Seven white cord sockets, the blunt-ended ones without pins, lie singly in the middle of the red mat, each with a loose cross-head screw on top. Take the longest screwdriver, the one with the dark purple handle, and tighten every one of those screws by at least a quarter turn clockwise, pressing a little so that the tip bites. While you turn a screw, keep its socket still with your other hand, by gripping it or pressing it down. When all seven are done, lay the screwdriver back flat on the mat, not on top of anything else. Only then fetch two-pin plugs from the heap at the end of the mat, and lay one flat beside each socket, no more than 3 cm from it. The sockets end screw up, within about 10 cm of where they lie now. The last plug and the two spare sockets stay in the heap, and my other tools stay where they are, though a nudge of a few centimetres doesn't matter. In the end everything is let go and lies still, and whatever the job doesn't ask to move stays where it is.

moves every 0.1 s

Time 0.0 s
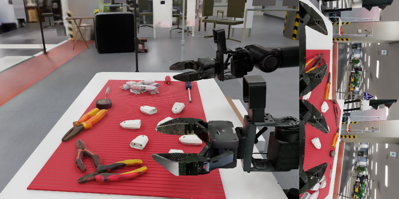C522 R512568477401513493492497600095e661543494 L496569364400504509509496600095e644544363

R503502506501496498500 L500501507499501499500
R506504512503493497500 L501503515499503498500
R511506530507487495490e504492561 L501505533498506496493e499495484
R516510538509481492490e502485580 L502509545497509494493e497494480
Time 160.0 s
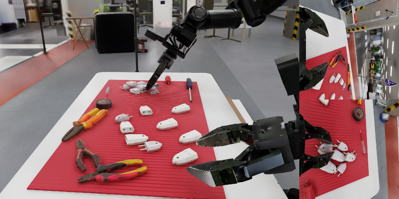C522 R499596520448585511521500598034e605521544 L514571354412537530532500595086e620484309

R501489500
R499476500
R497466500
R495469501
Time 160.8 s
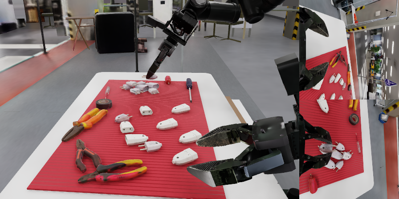C522 R499584520448585511521500598034e605518546 L514571354412537530532500595086e620484309

R499498500
R499498500
R499498500
R499498501
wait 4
R500500491500498500490
R500501482500496501490
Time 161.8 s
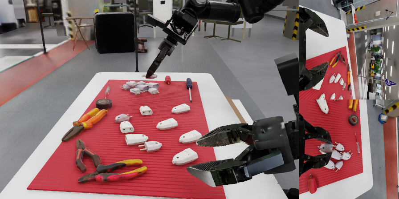C522 R499583520448585511521500598034e605518546 L514571354412537530532500595086e620484309

R502502460500491502490
R504504444499487502490
R505505434498485502490
R504504434499485503490
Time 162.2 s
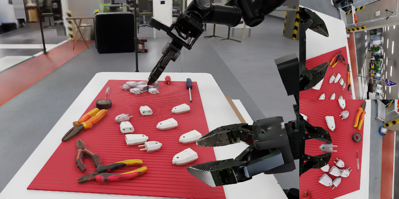C522 R499584497443582500502501600034e602521541 L514571354412537530532500595086e620484309

R504503432499485503490
R505503432499484503490
R505503433499484503490
R505503433499485503490e490512474
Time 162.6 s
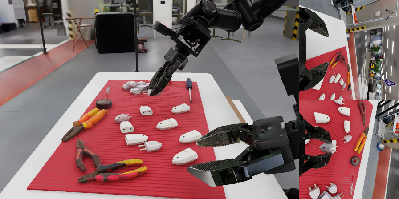C522 R501585470441579486480502598034e598525533 L514571354412537530532500595086e620484309

R505503432498485503490e489511471
R505503433498485503490
R505504436499485503490
R505504434499485503490
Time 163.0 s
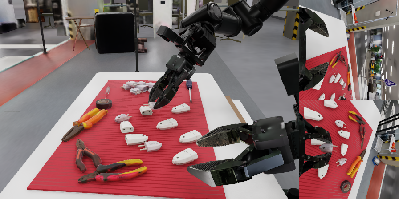C522 R502585443442576471459503591034e592527522 L514571354412537530532500595086e620484309

R505504435500485503490
R505504435500485503490
R504503435499485503490
R505504435499485503490
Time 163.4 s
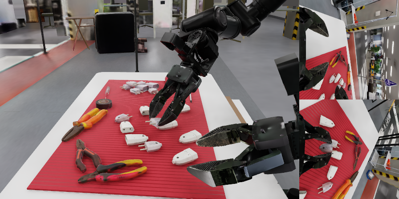C522 R504586419445573459442502582034e586526511 L514571354412537530532500595086e620484309

R504505439500486503490
R505507442500487503490
R503515460500491502490
R503524476501494501490
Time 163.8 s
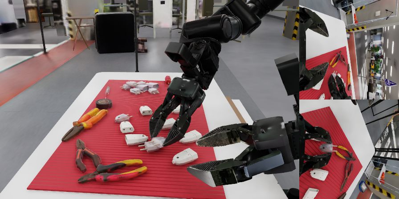C522 R505590395451570448428501569034e581524496 L514571354412537530532500595086e620484309

R501528492
R502525497
R502518500
R503511499
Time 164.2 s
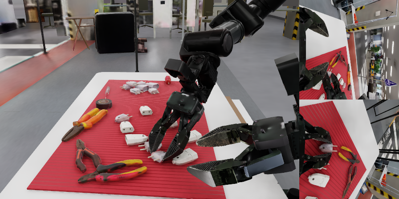C522 R505598394451570448427500569034e582524493 L514571354412537530532500595086e620484309

R502504498500500500514
R502502499500500500511
R502502499500500500508e497497501
Re497497501
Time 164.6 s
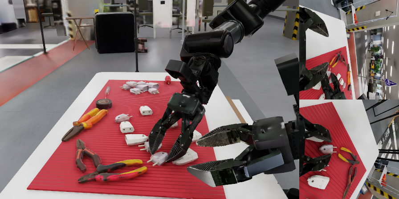C522 R506598393451570448427501569044e582524493 L514571354412537530532500595086e620484309

R500502502
R500502502
hold
hold
hold
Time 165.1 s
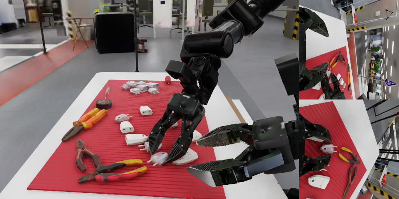C522 R506599394451570448427500569044e581524493 L514571354412537530532500595086e620484309

hold
hold
R499495500
R499490500
R499478501
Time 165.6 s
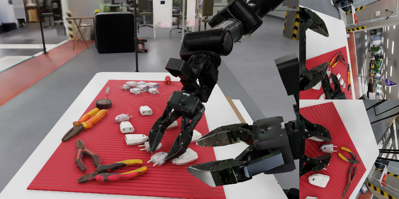C522 R506597394451571449427500569044e581523493 L514571354412537530532500595086e620484309

R499470503
R494473520499505499500
R492481537500510498500
R489492554501514498500
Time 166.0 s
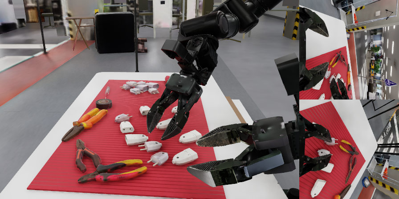C522 R503588406447572455435500576044e581523503 L514571354412537530532500595086e620484309

R490495559500515497500
R490499565500515497505e513503536
R488497565500516497505
R489498565500516497505
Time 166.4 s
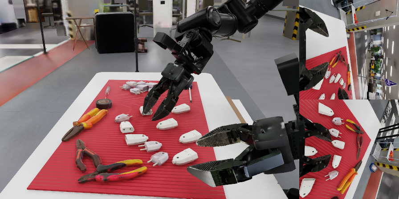C522 R498587433442575468454502589047e586524516 L514571354412537530532500595086e620484309

R489497563500516497500
R489498565500516497500
R488498564500516497500
R488499566500516497500
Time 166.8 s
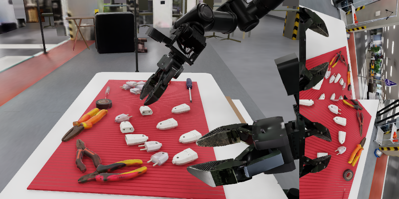C522 R494587460440578483476503597049e591524526 L514571354412537530532500595086e620484309

R488498565500516497500e512501514
R488499567501517497500e511501511
R489499566500517497500
R489499567501516497500
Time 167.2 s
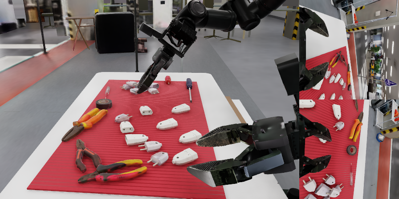C522 R490587484441581496497503600049e594523531 L514571354412537530532500595086e620484309

R488499568501516497500
R488498567500517497500
R487497568500517497500
R488498565501516497500
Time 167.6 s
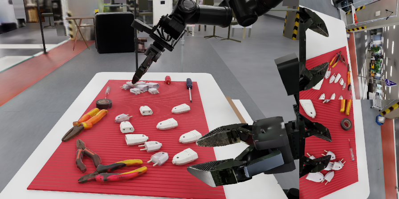C522 R484587516446584512524501597049e594519536 L514571354412537530532500595086e620484309

R489498563501516497500e491492499
R492498545500511498500e492495497
R494498528499507499500
R496499510499503500500
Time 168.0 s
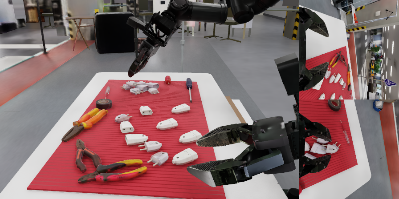C522 R481586533451585520538500593049e591517536 L514571354412537530532500595086e620484309

R498499502
R499500497
R499500497
R499500497
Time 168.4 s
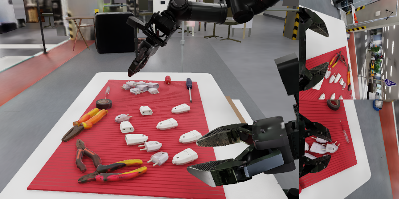C522 R481586533451585520538500592049e591517535 L514571354412537530532500595086e620484309

hold
hold
hold
R500506500500499500500
R500512500500498500500
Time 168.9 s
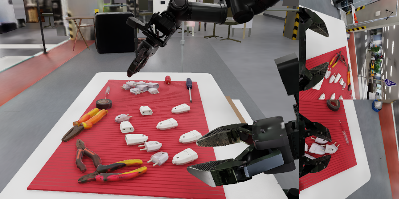C522 R481586533450585519537501593049e591517535 L514571354412537530532500595086e620484309

R502520501
R502523501
R503520500
R502515500
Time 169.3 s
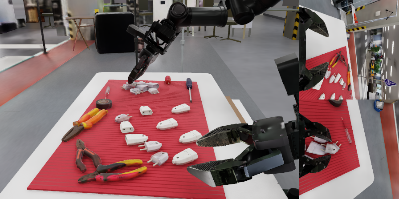C522 R481594533450585519536501593049e590518534 L514571354412537530532500595086e620484309

R501508501501499499472
R501503500501499499472
R500500500500500500479
R501501500500500500486
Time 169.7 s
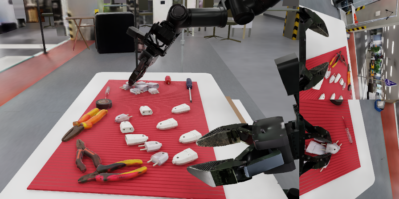C522 R481596533450585519536500593036e590518534 L514571354412537530532500595086e620484309

R501501500500500500486
R500500501500500500486
R500494501
R501489501
R499476502
R499468502
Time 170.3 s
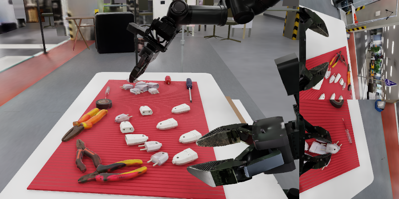C522 R482590533451585519536500593036e591517535 L514571354412537530532500595086e620484309

R497471501
R498480501
R500491501
R499496502
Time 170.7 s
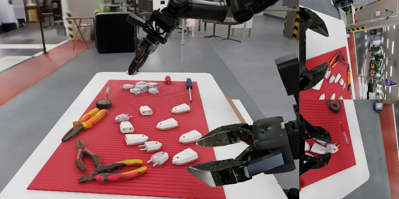C522 R481583533451585519536500593036e591516536 L514571354412537530532500595086e620484309

R500499502
R500499502
R500499502
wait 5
R502500492500498500490
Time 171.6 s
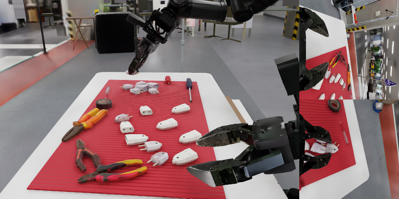C522 R481583533450585519535500594036e591516537 L514571354412537530532500595086e620484309

R505501485500495501490
R513504468500490502490
R519507455501486502490
R522509444500483502490
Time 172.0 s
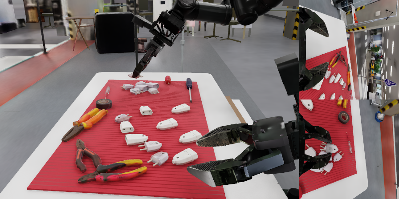C522 R486584518445583511520501598036e596519538 L514571354412537530532500595086e620484309

R523508443500482502490
R523508444501482502490
R523508443501483503490
R522511448501484502490
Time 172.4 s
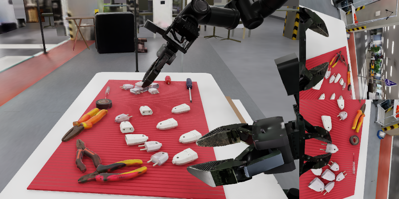C522 R495586496441581497496500600036e601523538 L514571354412537530532500595086e620484309

R520514453500486502490
R512520470500491501490e507511492
R509527482500495500490e506511490
R505526493
